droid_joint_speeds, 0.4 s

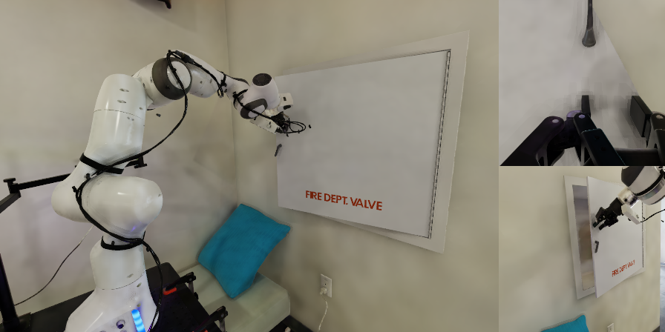R joints 39 23 -26 -89 53 156 -26, 798 251 448, 69 42 -59, -23 90 38, 44. Camera -68 -633 526, 59 78 -20, 79 -61 -5

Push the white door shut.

[-0.03, 0.09, 0.02, 0.14, -0.01, -0.01, 0.04, 0.50]
